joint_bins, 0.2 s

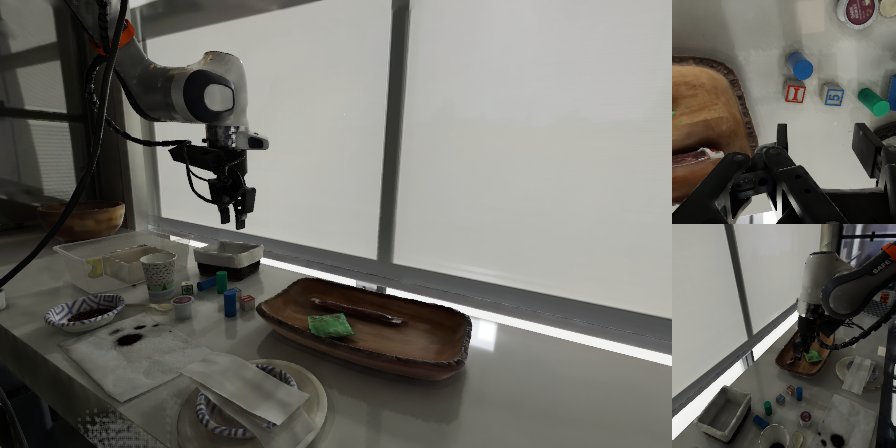R joints 7 -1 3 -134 5 140 13, 526 108 241, 11 9 -99, 11 99 10, 52. Camera 1 -468 407, 85 49 -21, 50 -86 3

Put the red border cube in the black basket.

129 147 128 139 121 129 141 152
